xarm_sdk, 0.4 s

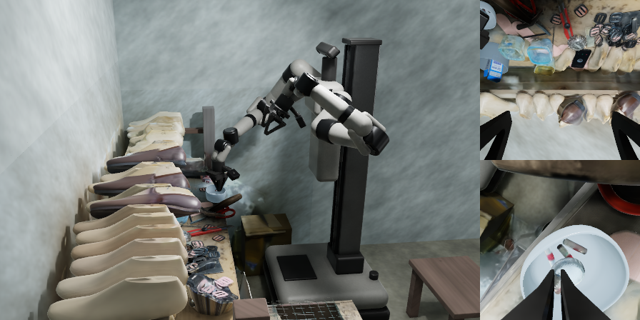R 433 -36 54, -1 -1 -100, 75 66 -2, 6. L 276 247 407, 57 -3 -82, 2 100 -2, 89. Camera 512 1806 859, -9 -94 -34, -100 9 0
right.set_servo_cartesian([433.0, -36.2, 54.1, -179.1, 0.1, 131.4])
right.set_gripper_position(53)
left.set_servo_cartesian([275.7, 247.0, 406.5, -178.3, 35.0, 179.7])
left.set_gripper_position(843)

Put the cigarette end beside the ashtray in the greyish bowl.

right.set_servo_cartesian([434.8, -31.7, 48.4, -179.9, 0.0, 130.6])
right.set_gripper_position(174)
